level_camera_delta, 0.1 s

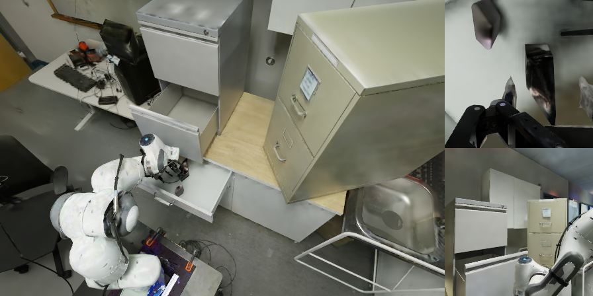R -273 1096 617, 17 97 15, -66 -1 75, 68. Camera 1116, 0 82 57, 100 0 0

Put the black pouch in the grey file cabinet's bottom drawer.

R504527505499497500501
